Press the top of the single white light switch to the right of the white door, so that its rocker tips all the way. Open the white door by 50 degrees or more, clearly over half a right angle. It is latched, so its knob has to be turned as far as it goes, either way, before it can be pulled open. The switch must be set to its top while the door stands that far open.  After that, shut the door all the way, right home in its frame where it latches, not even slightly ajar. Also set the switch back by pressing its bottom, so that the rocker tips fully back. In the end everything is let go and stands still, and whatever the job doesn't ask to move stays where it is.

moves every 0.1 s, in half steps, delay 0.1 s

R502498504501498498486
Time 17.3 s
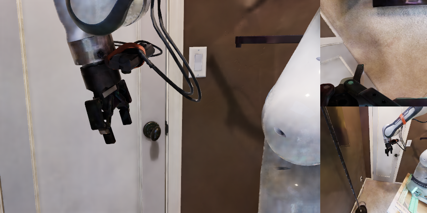C512 R478551410524596512471519406083e565444357

R505498507501498498486
R520490530503492490489
R534482549507486483500
R561468587510476471500
R577456615512470463500
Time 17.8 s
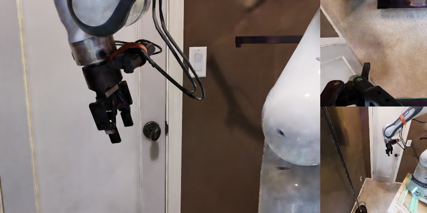C512 R481550413527595515476522405069e565444357

R589446635513464457500
R595442646515462453500
R595440648514462451500
R596438646515460449500
R594436647515460449500
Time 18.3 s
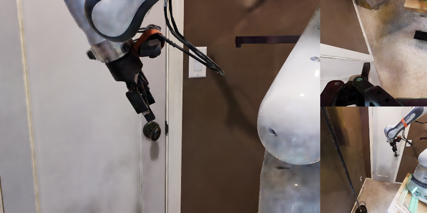C512 R497542438545583533505534406069e564444358

R594436647515460449500
R593436645515462449500
R593438645515462449500
R590442645514460451500
R587446646514458451500
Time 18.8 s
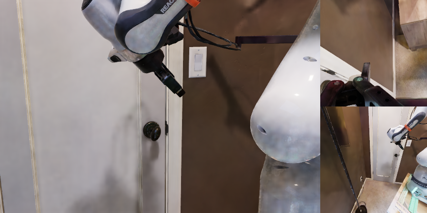C512 R514530466557561554540537416069e563444359

R586450645513458452500
R584452644513458452500
R581456645513458452500
R578456646513458452500
R573462647511458451500
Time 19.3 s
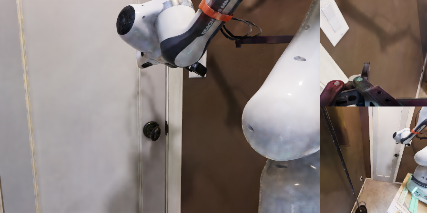C512 R531519494555536575570529435069e562444361

R569464650510460453500
R557466647511462456500
R548470647510466458500
R533480632511470465500
R523490618510474471500
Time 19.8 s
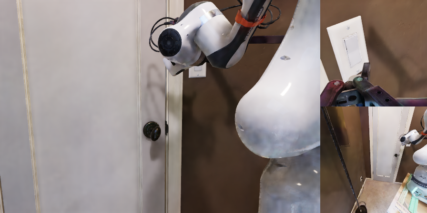C512 R544512519542514589589510456069e559443368

R511498594506480481500
R506502575503486486500
R500502553502490492500
R498500536502492497500
R498500524501494498500
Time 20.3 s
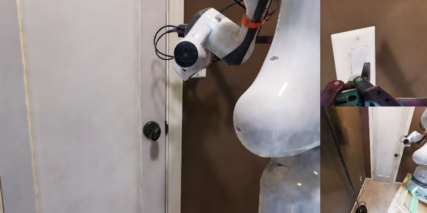C512 R546511532535506594594500465069e553444378

R500498516
R502498513
R503498511
R504498509
R504498509
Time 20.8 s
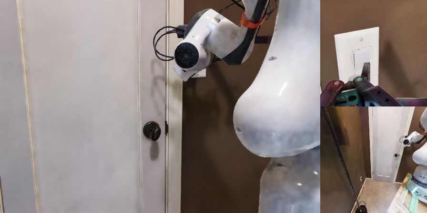C512 R546511534534505594594499466069e552445379

R503500506
hold
hold
hold
hold
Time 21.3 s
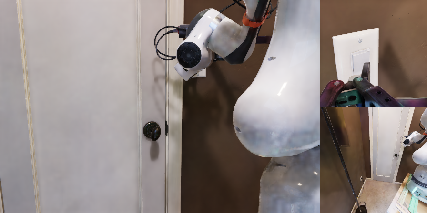C512 R547511535533505594594500467069e552445380

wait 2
R499498502
R499500511
R500500521
R501502531
R504504530
R505506532
R504506534
